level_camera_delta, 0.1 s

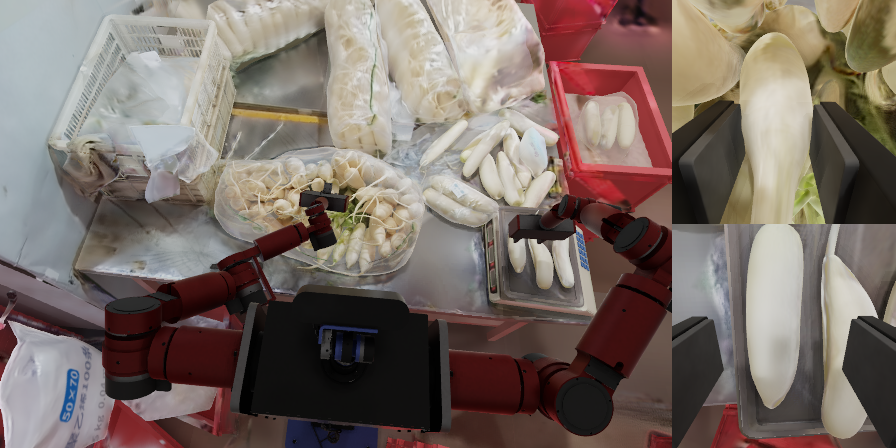R 601 1102 520, 12 98 15, 99 -11 -11, 59. L -7 1200 721, 15 77 62, 98 -4 -18, 31. Camera 1317, 1 89 46, 100 -1 0

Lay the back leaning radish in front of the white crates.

R500500500500500500499 L500501500500500501469
